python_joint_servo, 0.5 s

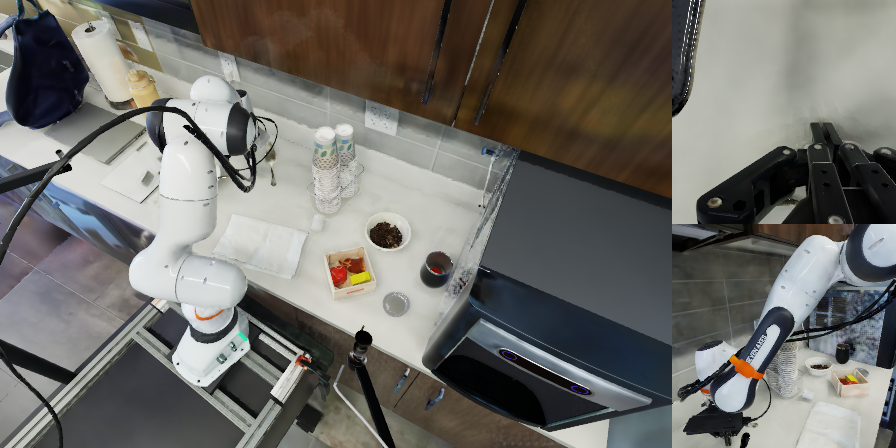R joints 22 36 11 -109 -11 144 81, 525 339 13, 0 0 -100, 66 75 0, 7. Camera -139 -475 1106, 47 31 -82, 56 -83 0
arm.servo_j([0.385, 0.632, 0.191, -1.905, -0.197, 2.520, 1.418])
arm.gripper.move(0.007)

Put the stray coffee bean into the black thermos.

arm.servo_j([0.319, 0.438, 0.181, -2.104, -0.153, 2.521, 1.440])
arm.gripper.move(0.000)
